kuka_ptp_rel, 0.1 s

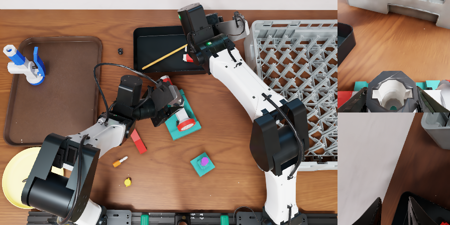R joints 28 125 107 -28 45 89, 551 -102 201, 76 -39 -52, -64 -35 -68, 24. L joints -19 99 41 19 41 27, 345 21 101, 36 -80 -48, -91 -41 -1, 40. Camera 29 38 898, 34 1 -94, 1 -100 0

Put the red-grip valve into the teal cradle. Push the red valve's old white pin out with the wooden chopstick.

R: GRIP(24.2)
L: PTP_REL {A1 0.01, A2 0.00, A3 0.07, A4 -0.12, A5 0.06, A6 -0.03}
L: GRIP(65.8)
